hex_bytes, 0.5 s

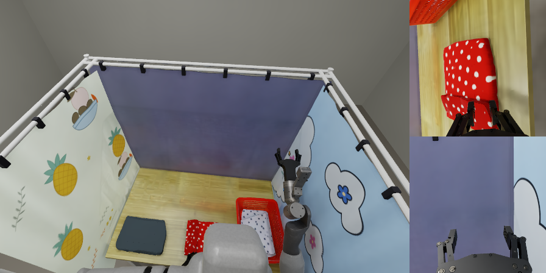R 385 697 569, 8 -31 95, 100 0 -8, 72. L -25 1224 264, 48 61 63, -5 73 -68, 24. Camera 1283, 1 73 68, 100 -2 0

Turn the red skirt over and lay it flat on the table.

8008008008008008000007BC60F88A6CD6C34589DA
